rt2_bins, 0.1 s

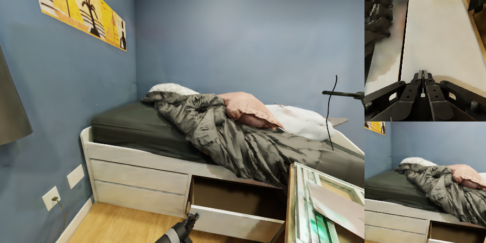R 432 -308 444, -8 -98 -15, -12 16 -98, 1. Camera 270 93 1141, 61 -71 -35, -73 -67 11

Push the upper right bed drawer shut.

0 139 114 128 128 128 128 255
